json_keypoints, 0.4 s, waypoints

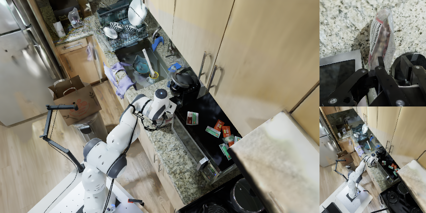R 625 48 220, 16 7 -98, 46 88 14, 31. Camera -18 -451 1654, 40 33 -85, 66 -75 2
{"arm": {"points": [605.5, 39.1, 338.1, 613.5, 25.5, 216.4, 636.9, 70.3, 223.7]}}

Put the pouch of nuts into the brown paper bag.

{"arm": {"points": [606.1, 37.2, 336.0, 620.4, 37.3, 216.4, 630.0, 55.2, 219.4]}}
